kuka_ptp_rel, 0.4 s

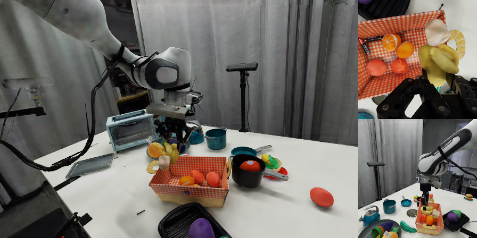R joints -14 18 7 -115 6 123 -28, 553 -47 175, -16 14 -98, -28 94 18, 39. Camera 174 -476 471, 67 67 -31, 66 -73 -15

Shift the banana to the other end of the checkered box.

PTP_REL {A1 -0.71, A2 9.40, A3 0.89, A4 4.82, A5 0.79, A6 -0.92, A7 -2.82}
GRIP(3.6)
